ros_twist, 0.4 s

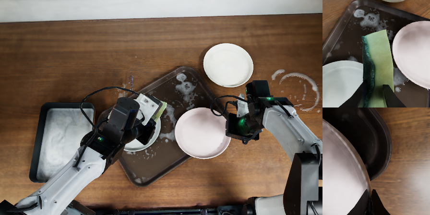R 255 -213 42, 1 25 -97, -17 -95 -25, 4. L 290 41 120, 50 -50 -71, -63 -77 9, 17. Camera 32 21 894, 35 -1 -93, -3 -100 0

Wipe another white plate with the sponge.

right_twist: {linear: {x: 0.026, y: -0.016, z: 0.090}, angular: {x: 0.00, y: -0.01, z: -0.03}}
right_gripper: {position: 0.000}
left_twist: {linear: {x: -0.028, y: 0.123, z: 0.006}, angular: {x: 0.03, y: -0.08, z: -0.13}}
left_gripper: {position: 0.000}
